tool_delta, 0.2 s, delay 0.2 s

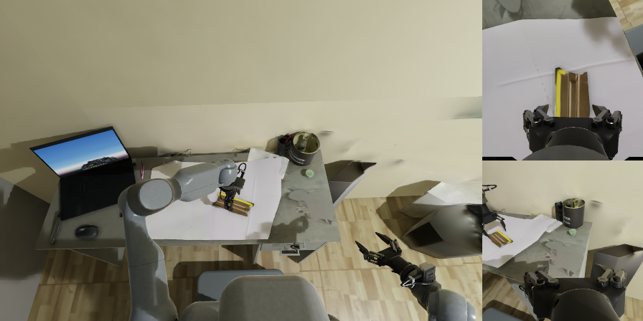R 467 963 221, -31 59 75, 93 3 36, 89. L -20 1154 429, 17 98 -5, -34 1 -94, 88. Camera 1194, 0 87 49, 100 0 0

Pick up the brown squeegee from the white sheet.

L503501506500500500501
